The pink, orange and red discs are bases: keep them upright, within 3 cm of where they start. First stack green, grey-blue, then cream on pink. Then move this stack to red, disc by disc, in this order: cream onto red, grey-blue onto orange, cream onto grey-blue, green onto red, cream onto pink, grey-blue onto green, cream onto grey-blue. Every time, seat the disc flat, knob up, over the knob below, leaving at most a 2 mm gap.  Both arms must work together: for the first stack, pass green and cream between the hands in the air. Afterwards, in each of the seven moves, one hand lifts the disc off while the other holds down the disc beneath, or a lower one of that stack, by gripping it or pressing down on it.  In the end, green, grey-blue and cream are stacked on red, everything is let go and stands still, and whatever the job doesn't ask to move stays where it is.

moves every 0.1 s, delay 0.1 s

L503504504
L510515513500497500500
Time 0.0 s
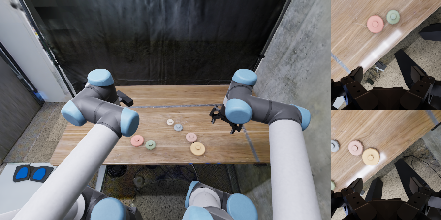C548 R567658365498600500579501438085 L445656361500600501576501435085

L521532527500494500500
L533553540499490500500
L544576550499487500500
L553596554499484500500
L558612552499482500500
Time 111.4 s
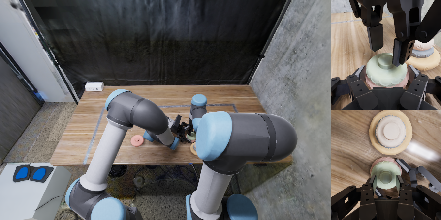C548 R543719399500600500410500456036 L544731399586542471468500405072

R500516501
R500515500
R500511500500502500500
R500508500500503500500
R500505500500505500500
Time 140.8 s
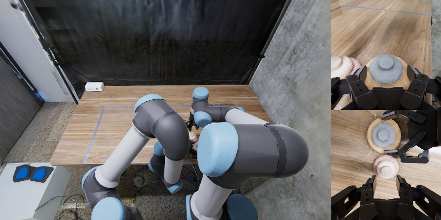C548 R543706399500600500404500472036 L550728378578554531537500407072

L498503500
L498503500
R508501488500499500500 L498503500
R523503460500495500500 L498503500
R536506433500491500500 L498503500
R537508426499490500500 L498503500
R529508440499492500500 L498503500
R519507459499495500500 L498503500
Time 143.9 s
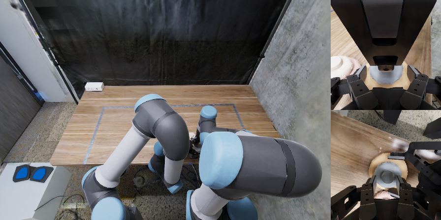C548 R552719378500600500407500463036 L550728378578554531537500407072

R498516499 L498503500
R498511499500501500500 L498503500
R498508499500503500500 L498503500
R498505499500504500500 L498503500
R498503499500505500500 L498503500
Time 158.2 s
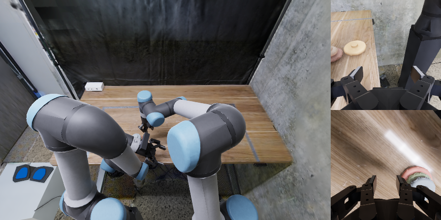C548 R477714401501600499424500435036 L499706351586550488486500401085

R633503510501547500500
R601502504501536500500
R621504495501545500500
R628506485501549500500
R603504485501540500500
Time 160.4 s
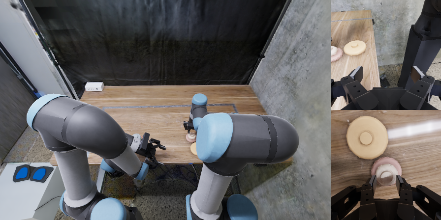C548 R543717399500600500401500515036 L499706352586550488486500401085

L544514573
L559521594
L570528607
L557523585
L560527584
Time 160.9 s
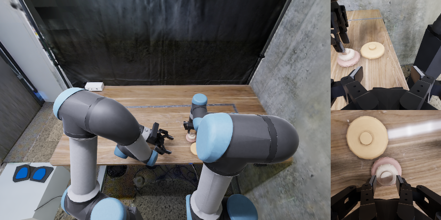C548 R543717399500600500401500515036 L512711373586550488486500401085

L559528578
L557529572
L548525558
L534518539
L521511523
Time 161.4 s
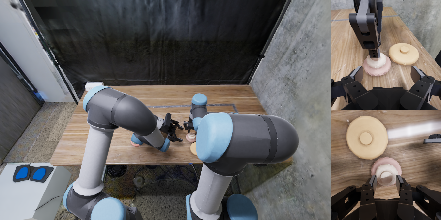C548 R543717399500600500401500514036 L529719396586550488486500401085

L511506512
L505503506
L503502503
L501501502
hold
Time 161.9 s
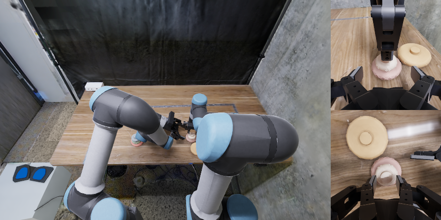C548 R543717399500600500401500514036 L533721401586550488486500401085

hold
hold
hold
L504502498500500500479
L509504498500500500479
L512505498500500500479
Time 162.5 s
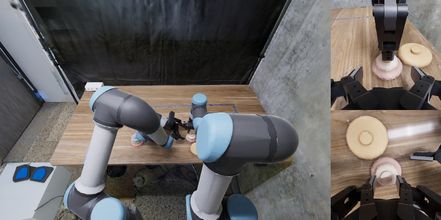C548 R543717399500600500401500514036 L533721401586550488486500401085

L512505498
R500503501 L513506498500500500491
R500506501 L512506499
R500509502 L512506499
R500510502 L512506499
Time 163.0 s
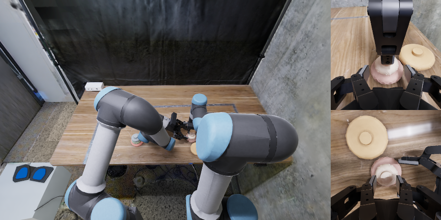C548 R543718399500600500401500514036 L537723400586550488486500401063

R500509501 L510505499
R500510500 L509504499
R500510499 L508503499
R500510499 L507503499
R500510498 L506502499
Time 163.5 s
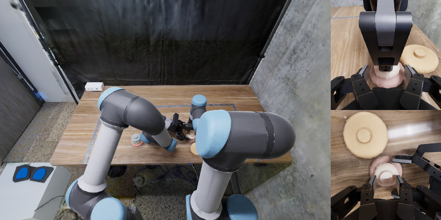C548 R543720400500600500401500514036 L539724400586550488486500401063

R500509498 L506502499
R500507498 L505502500
R500507498 L504503500
R500506498 L503503500
R500506498 L503504500
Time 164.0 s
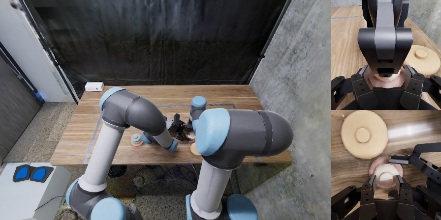C548 R543722400500600500401500514036 L541725400586550488486500401063

R500506498 L502503500
R500505498500499500500 L502503500
R500504498500498500500 L501503500
R500503498 L501504500
R500502498499497500500 L501503500
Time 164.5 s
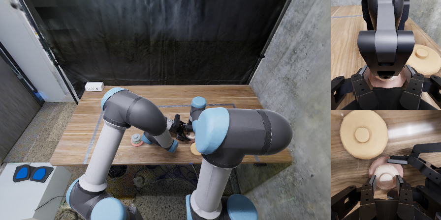C548 R543723400500600501401500514036 L541726400586550488486500401063

R500502498499497500500 L501504500
R500502498499496500500 L501504500
R500501499500496500500 L500503500
R500500499500496500463 L500503500
R500499499500496500463 L500503500
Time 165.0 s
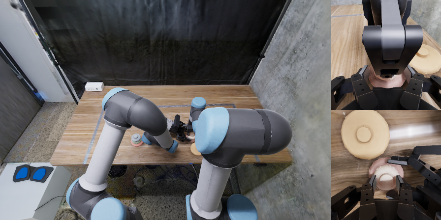C548 R543724399500600500401500510036 L542727399586550488486500401063

R500498500500496500463 L500504500
L500503500
R500498500500498500472 L500502500
R500498500500499500480
R500498500500500500480
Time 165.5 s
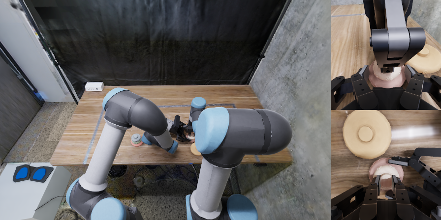C548 R543724399500600500400500506020 L542728399586550488486500401063

R500498500500501500480
R500498500
R500498500
R500498500
R500495500
R500492500
R500488500
R500484500 L500502500
R500481501 L500502501
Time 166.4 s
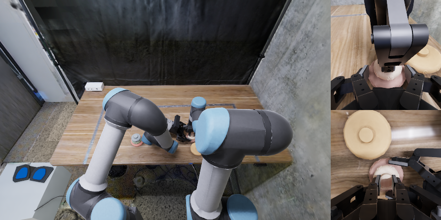C548 R543723399500600499400500506020 L542728399586550488486500401063

R500479502 L500502501
R500482503 L500502501
R500484503 L500499500
R500486503 L500495500
R500488503 L500493500
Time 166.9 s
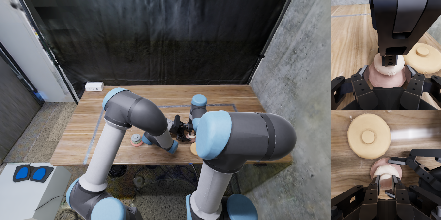C548 R543719399500600499400500506020 L542728399586550488486500401063

R500487503 L500490500500500500522
R500485503 L500488500500500500522
R500480503 L500483500500500500522
R500475503 L499478500500500500522
R500475503 L499477499500500500510
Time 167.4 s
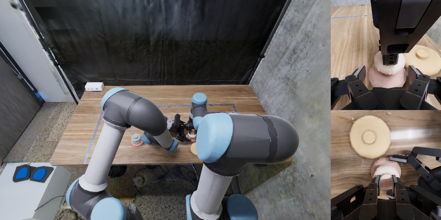C548 R543716399500600499400500506020 L542725400586550488486500401080

R500476503 L499478499
R500481503 L499484499
R500486503 L499489499
R500490502 L499493500
R500492502 L499495500
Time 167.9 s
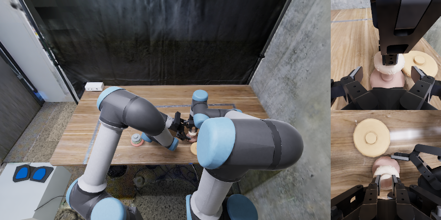C548 R543711399500600499400500506020 L542721400586550487486499401085

R500494502 L499496500
R500496502 L499497499
R500498501 L500498499
hold
hold
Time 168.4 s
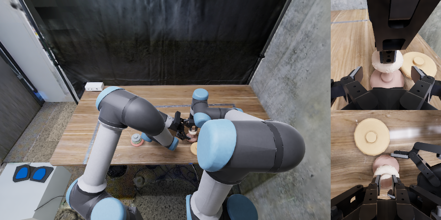C548 R543709399500600500400500507020 L542720399586550487486500401085

hold
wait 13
L493499504500499500500
L473497513500495500500
L442493524500489500500
L404489535500481500500
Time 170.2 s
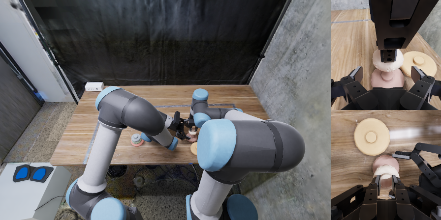C548 R543710399500600500400500507020 L540720400586550489487500401085

L367484540500474500500
L386485532500478500500
L363482528501473500500
L397485517501480500500
L371483511501475500500
